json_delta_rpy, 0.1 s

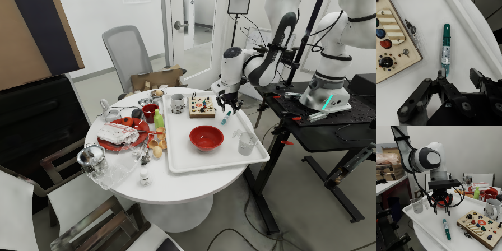R 424 -45 91, -16 -20 -97, -85 53 3, 45. Camera 707 723 636, -7 -77 -63, -100 9 0

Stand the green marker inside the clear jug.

{"arm": {"position": {"x": -0.1, "y": -0.3, "z": 0.3}, "rotation": {"roll": -0.3, "pitch": 0.1, "yaw": 0.1}}}
